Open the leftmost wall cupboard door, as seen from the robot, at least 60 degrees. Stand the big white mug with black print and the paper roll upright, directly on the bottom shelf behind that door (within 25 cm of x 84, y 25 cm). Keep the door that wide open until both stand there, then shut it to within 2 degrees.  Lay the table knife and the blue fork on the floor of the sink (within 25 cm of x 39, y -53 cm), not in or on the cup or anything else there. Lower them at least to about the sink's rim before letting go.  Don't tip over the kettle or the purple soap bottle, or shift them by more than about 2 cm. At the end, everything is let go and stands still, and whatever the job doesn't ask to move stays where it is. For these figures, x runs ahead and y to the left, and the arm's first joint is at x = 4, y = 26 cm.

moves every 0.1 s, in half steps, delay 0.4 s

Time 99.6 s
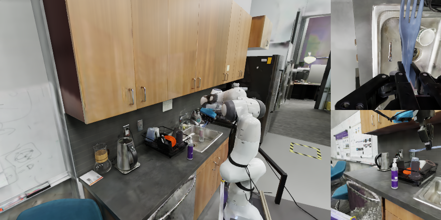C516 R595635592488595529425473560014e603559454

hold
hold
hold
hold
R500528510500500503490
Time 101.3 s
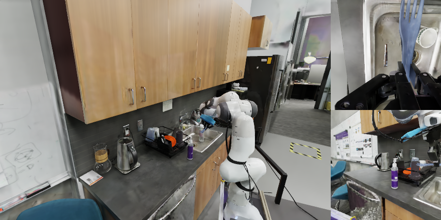C516 R595657602483594529426468559014e601565468

R494566544500498503490
R489572550502498504490
R492556540
R492560544503500502490
R488562549505500504490
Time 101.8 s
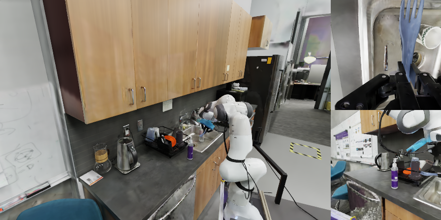C516 R595669608480593529427466559014e600570477

R483570555504500505490
R489554544
R487558550503498502490
R483560555505498504490
R478568561506500505490
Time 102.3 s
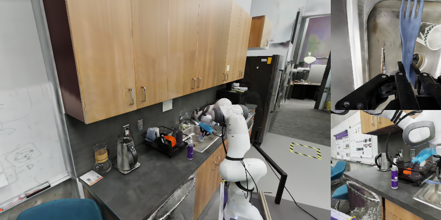C516 R594680614478593531428463558014e599576485

R482552549505500504490
R483558552505500504490
R480558555506498505490
R477566563506498505490
R481550551505498504490
